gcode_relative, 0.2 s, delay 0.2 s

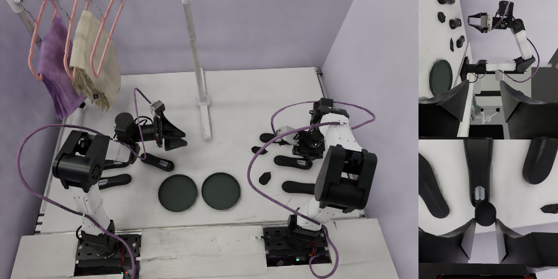R 274 -402 78, 8 8 -99, 98 -18 7, 33. L 312 51 167, 8 -100 1, 0 1 100, 55. Camera -166 -26 967, 50 -1 -86, -5 -100 -1

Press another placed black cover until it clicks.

T1 G91 G1 X-0.5 Y0.1 Z-0.4 A-0.2 B0.2 C-0.1 S22.9
T2 G91 G1 X0.0 Y0.0 Z0.0 A0.0 B0.0 C0.0 S55.7
